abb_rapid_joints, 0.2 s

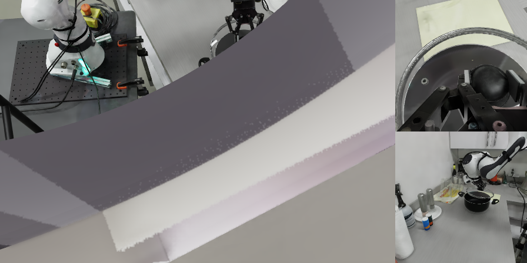R joints -12 28 20 -110 -60 114 -43, 602 -76 199, 2 -67 -74, -100 2 -5, 46. Camera 366 -777 1100, 4 38 -92, 100 -9 0
MoveAbsJ [-11.8,27.7,20.3,-110.4,-59.9,114.3,-43.4], vmax, fine, tool0;
g_MoveTo 46.5;

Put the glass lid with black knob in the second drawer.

MoveAbsJ [-15.0,23.7,20.6,-112.7,-51.4,114.8,-37.4], vmax, fine, tool0;
g_MoveTo 7.0;
